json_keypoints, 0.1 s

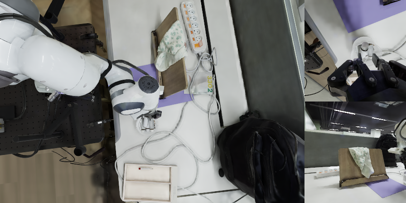R 410 -273 121, -8 -28 -96, 95 -30 0, 36. Camera 435 -314 1084, 1 12 -99, 99 -12 0
{"arm": {"points": [420.3, -239.7, 236.2, 383.6, -264.8, 121.2, 437.1, -281.4, 121.4]}}

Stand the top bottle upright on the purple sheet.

{"arm": {"points": [420.5, -241.4, 233.2, 383.8, -266.3, 118.2, 437.3, -282.9, 118.4]}}
